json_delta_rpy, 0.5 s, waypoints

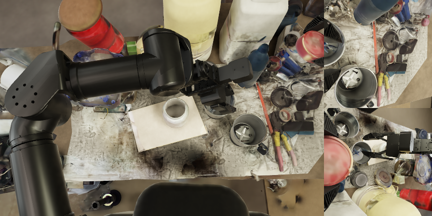R 446 -317 339, -4 68 -73, 100 7 1, 75. L 378 -159 158, -4 -57 -82, -100 -1 5, 45. Camera 145 6 868, 29 6 -95, -1 -100 -7

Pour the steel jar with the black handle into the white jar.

{"right": {"position": {"x": 0.0, "y": -0.1, "z": 0.0}, "rotation": {"roll": 0.0, "pitch": -0.1, "yaw": -0.1}, "grip": 0.35}, "left": {"position": {"x": -30.3, "y": -17.2, "z": 6.6}, "rotation": {"roll": -0.7, "pitch": 0.0, "yaw": -1.4}}}
